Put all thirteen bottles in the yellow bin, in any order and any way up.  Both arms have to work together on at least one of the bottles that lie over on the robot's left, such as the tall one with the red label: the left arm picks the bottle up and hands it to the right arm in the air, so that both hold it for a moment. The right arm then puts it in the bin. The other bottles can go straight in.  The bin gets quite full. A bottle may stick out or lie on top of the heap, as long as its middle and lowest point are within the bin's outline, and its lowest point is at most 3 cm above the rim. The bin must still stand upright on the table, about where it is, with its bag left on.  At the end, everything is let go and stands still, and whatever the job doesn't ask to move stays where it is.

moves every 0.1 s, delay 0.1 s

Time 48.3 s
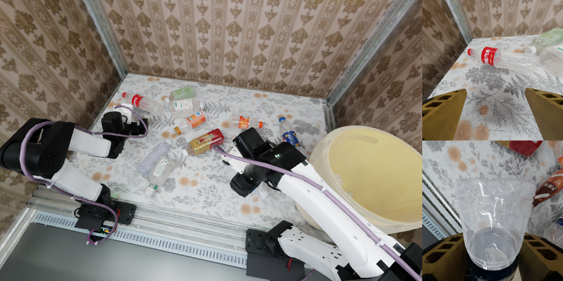C558 R529649310488596525568489573060 L413670388498543590600510498094

R537454500507522499490
R537454500508522499490
R536452502509522500490
R535452503510522500490
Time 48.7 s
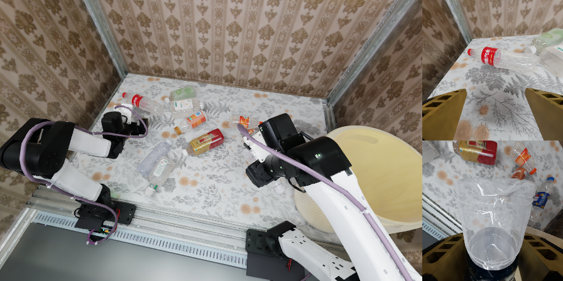C558 R540631311494592539584483552060 L413670388498543590600510498094

R535452503510522500490
R536453504510522500490
R537454505510522500490
R539458507509523500490
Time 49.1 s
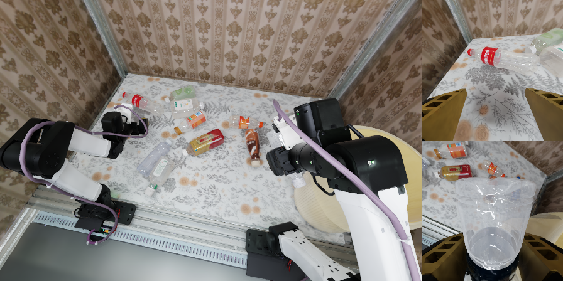C558 R552612312503585553594479527060 L413670388498543590600510498094

R541461508508522500490
R542473510505520500490
R541483510503516501490
R535490510501511502490
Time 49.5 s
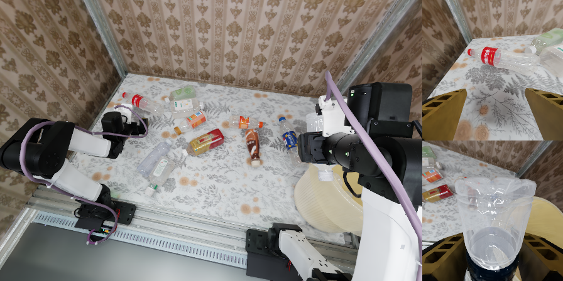C558 R567598311521578559597478494060 L413670388498543590600510498094

R534497509500508504490
R534503510500507506490
R535509510499506507490
R533514510499505508490
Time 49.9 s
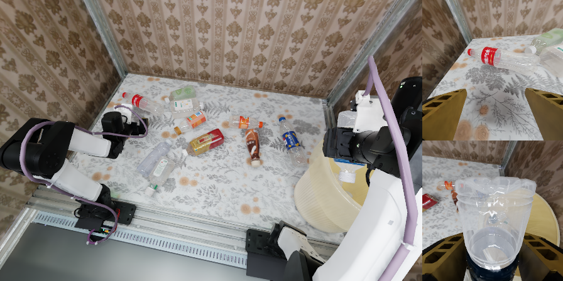C558 R581597308531579553594480473060 L413670388498543590600510498094

R532518510499505510490
R532524508499507511490
R532531508498508513490
R529537508499508513490
